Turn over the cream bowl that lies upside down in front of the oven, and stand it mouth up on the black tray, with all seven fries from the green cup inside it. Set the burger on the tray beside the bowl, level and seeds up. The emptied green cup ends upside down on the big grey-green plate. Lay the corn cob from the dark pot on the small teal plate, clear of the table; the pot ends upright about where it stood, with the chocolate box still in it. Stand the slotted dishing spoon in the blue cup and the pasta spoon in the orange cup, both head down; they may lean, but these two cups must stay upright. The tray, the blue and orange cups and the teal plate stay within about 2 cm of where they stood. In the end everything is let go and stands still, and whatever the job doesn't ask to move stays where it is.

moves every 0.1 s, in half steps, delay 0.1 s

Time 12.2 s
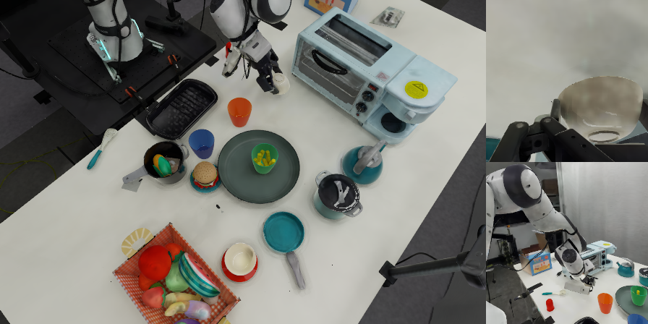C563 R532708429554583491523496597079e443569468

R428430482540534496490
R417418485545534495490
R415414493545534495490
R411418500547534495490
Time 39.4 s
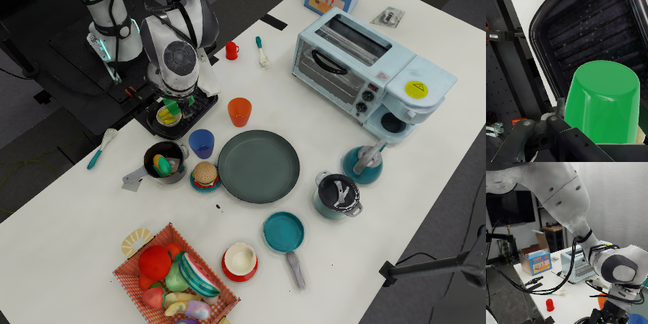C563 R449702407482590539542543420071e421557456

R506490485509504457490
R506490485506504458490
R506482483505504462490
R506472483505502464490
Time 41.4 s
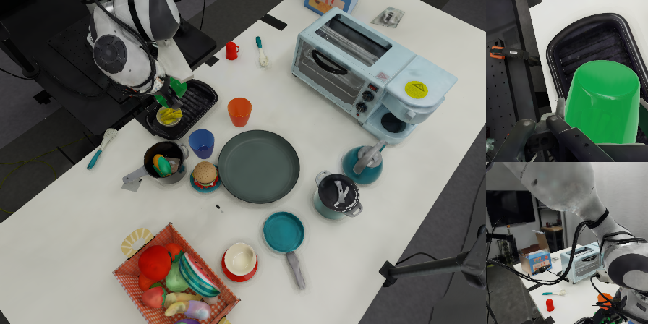C563 R448687405513587547553533422071e402551457

hold
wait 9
R524500486501494494490
R549496471505490489490
R569492458506486483490
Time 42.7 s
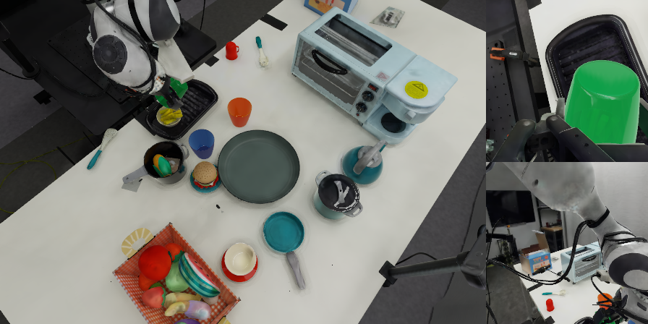C563 R450687404515587548554533423071e404552456

R580492444506482483490
R582498438506480483490
R580500436506478483490
R580502436506478483490
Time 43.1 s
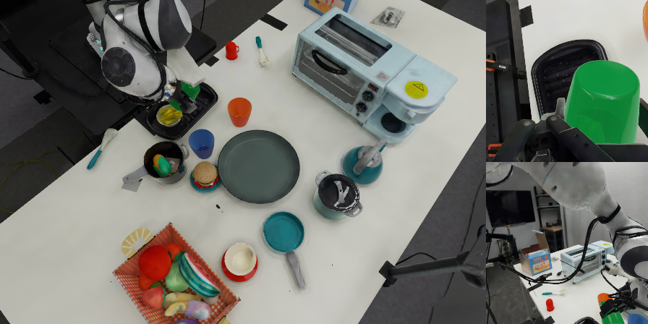C563 R462684398520583552562530427071e413556452

R580504436507480481490
R580506438507480481490
R580510438507480481490
R580516438505480481490
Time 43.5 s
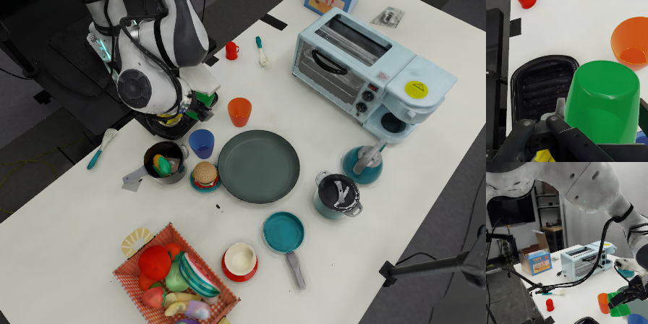C563 R473683391524579556570527433071e423562445

R580522438505480481490
R582528438505482479490
R582532438505482479490
R580534438505482479490
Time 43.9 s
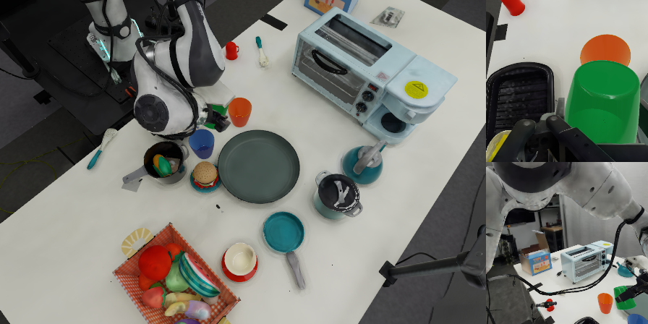C563 R483685384527576559576522438071e429569439

R579536440505482479490
R581538440505482479490
R581538440505482479490
R581540440505482479490
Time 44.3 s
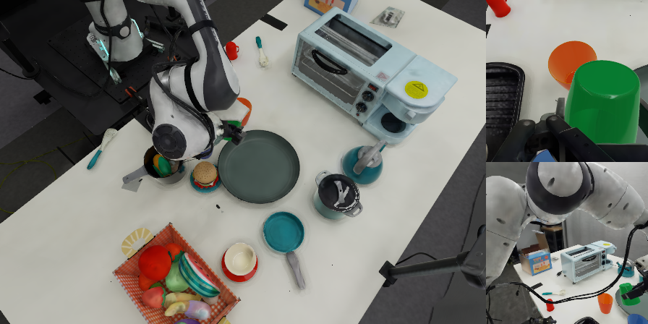C563 R495689376531571564582515444071e435581429

R581540440505484479490
R579542440503484478490
R579544442503484478490
R572548446503486480490
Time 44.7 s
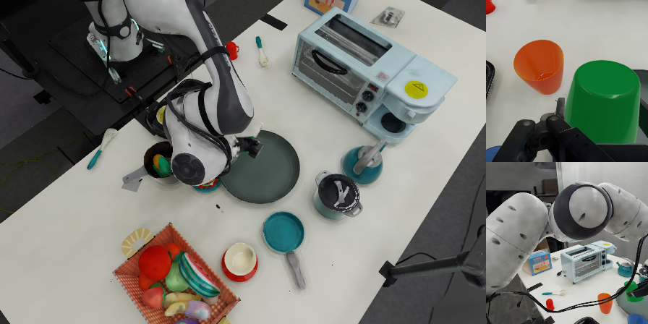C563 R506693369534566567586508449071e437595420

R566552453503486480490
R551558461502488484490
R538560471501490488490
R526548480502494492490
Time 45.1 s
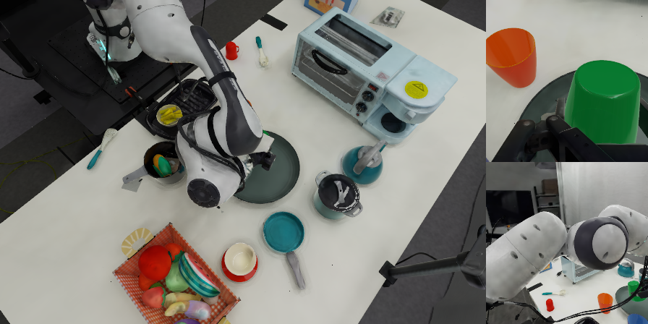C563 R513700364535562570588502453071e437609414

R520544486501496494490
R515536491
R512532493
R509524496
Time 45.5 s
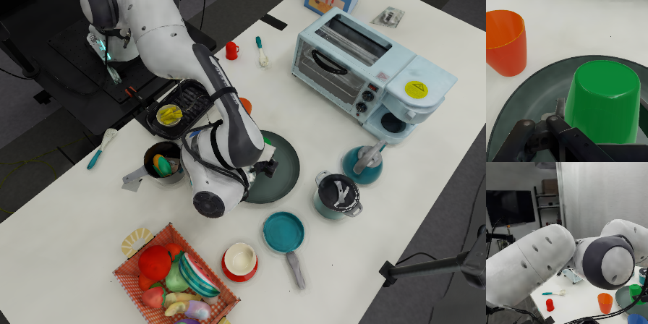C563 R515705363536562570589500455071e437618411

R509522498
R507522498
R506522500
R506520500
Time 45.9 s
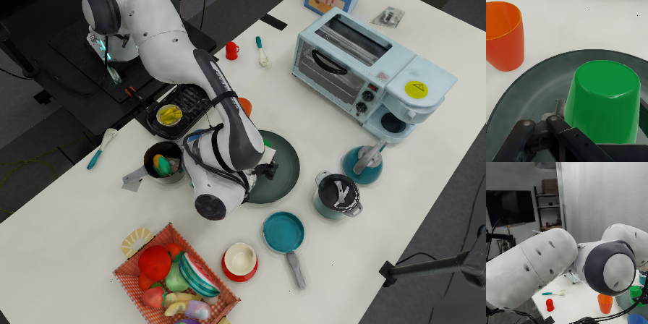C563 R515708362535562570589500455071e437620411

R506520500
R506520500
R509516498
R509514498
